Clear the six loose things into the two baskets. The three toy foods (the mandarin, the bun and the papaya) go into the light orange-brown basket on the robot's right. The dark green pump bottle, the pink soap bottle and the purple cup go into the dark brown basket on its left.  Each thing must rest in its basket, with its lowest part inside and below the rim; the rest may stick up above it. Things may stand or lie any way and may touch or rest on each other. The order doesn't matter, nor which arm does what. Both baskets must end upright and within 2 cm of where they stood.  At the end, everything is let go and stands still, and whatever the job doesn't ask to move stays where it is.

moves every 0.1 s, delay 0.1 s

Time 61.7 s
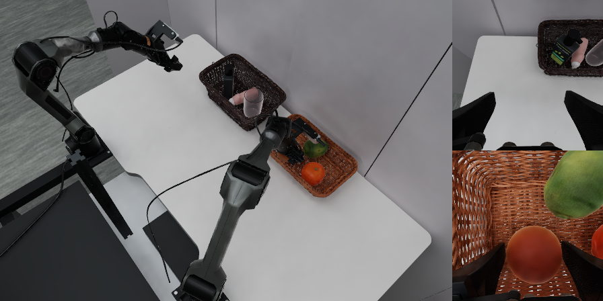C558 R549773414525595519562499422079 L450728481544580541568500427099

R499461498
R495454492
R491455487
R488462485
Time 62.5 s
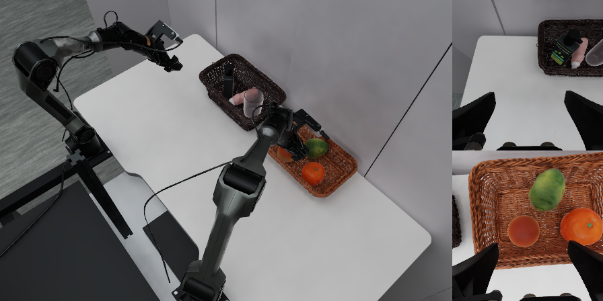C558 R547754408527594519562499421099 L450728481544580541568500427099

R490489491
R491492493
R491493494
R491493494
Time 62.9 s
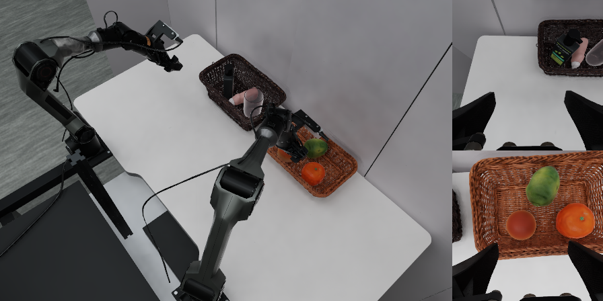C558 R545751405526595519562499421099 L450728481544580541568500427099

R491492493
R491491493
R492492494
R493494496
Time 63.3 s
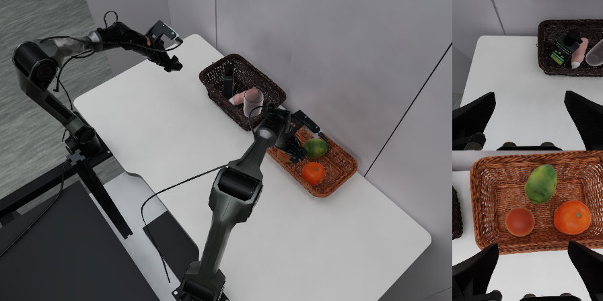C558 R544749404526594519562499421099 L450728481544580541568500427099

R493497497
R494498498
R494498498
R495497499
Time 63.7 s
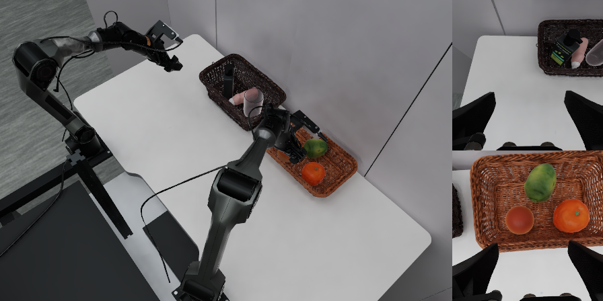C558 R544749403526595519562499421099 L450728481544580541568500427099

R497498499
hold
hold
hold
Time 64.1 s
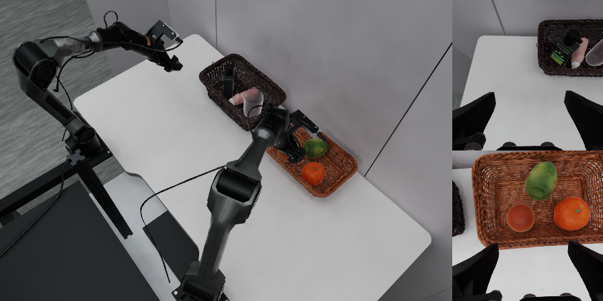C558 R543748403525595519562499421099 L450728481544580541568500427099

hold
hold
hold
hold
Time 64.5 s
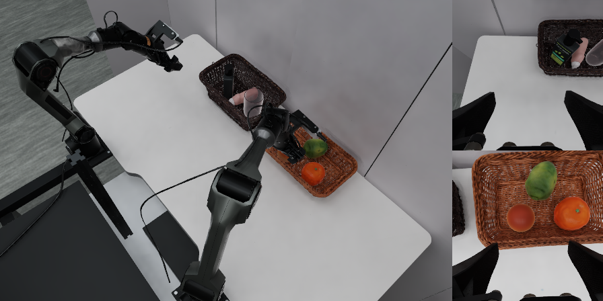C558 R543748403525595519562499421099 L450728481544580541568500427099

hold
hold
hold
hold
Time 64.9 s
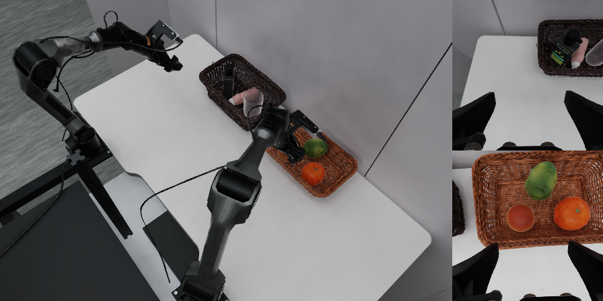C558 R543748403525595519562499421099 L450728481544580541568500427099

hold
hold
hold
hold
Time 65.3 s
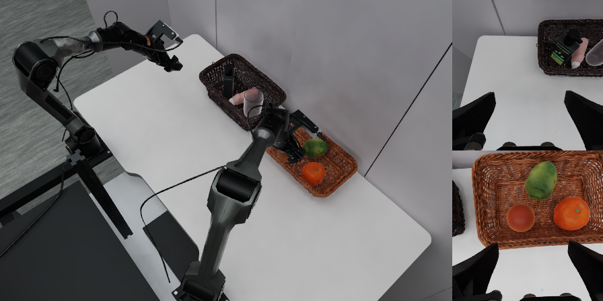C558 R543748403525595519562499421099 L450728481544580541568500427099

done
